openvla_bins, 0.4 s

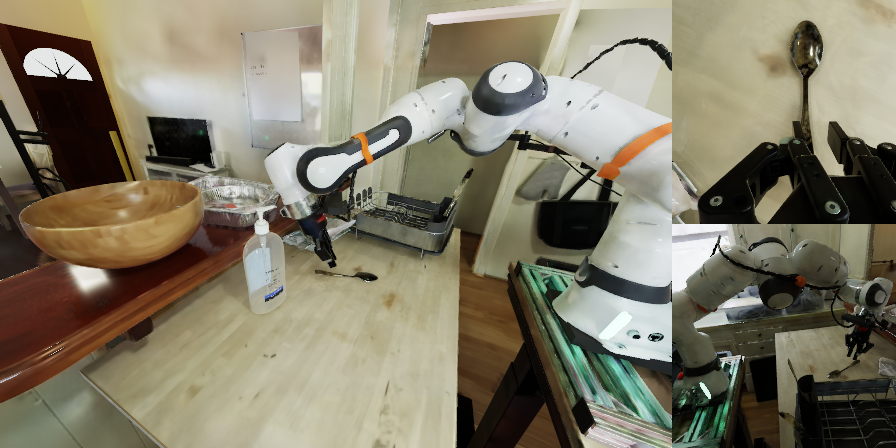R -12 107 716, 39 83 41, 1 44 -90, 26. Camera 464, 4 -90 -43

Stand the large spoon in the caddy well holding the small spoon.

129 144 137 127 132 130 78
